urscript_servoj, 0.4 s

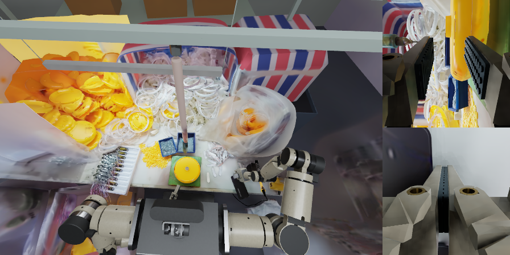R joints 15 77 89 111 -17 -22 -105, 327 -346 19, 26 9 -96, 91 30 27, 0. L joints -46 -95 155 -74 151 62 -29, 202 61 60, 94 -35 2, 1 -1 -100, 26. Camera 33 -43 1219, 48 3 -88, 6 -100 0
servoj([0.2535, 1.3479, 1.5499, 1.9412, -0.2944, -0.3791, -1.8306]) # right
rq_move(255) # right
servoj([-0.8111, -1.6663, 2.7122, -1.2963, 2.6318, 1.0902, -0.4981]) # left
rq_move(169) # left

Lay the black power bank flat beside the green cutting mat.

servoj([0.3288, 1.3880, 1.5423, 2.0071, -0.2267, -0.4285, -1.7822]) # right
rq_move(172) # left
